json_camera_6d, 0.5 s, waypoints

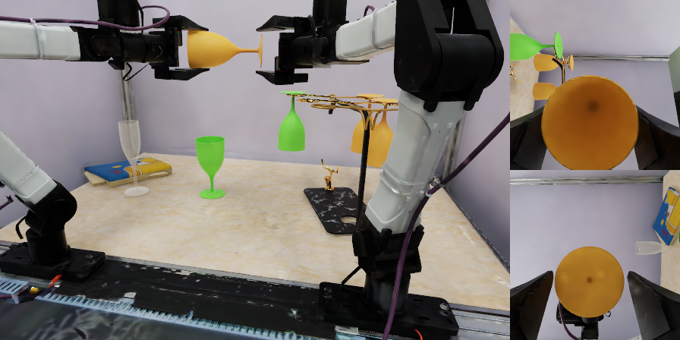R 21 -277 802, -52 -26 81, 0 95 31, 86. L -127 -280 802, 61 -24 75, 2 -95 -32, 82. Camera 403, 0 -94 -33
{"right": {"position": [0.021, -0.277, 0.802], "rotation": [0.856, -0.162, 0.491, 0.002, 0.951, 0.310], "gripper": 0.086}, "left": {"position": [-0.127, -0.280, 0.802], "rotation": [-0.789, -0.207, 0.579, 0.018, -0.949, -0.315], "gripper": 0.082}}

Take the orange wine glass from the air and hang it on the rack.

{"right": {"position": [0.018, -0.280, 0.797], "rotation": [0.852, -0.161, 0.499, 0.001, 0.952, 0.306], "gripper": 0.060}, "left": {"position": [-0.127, -0.281, 0.802], "rotation": [-0.789, -0.209, 0.578, 0.016, -0.947, -0.320], "gripper": 0.071}}
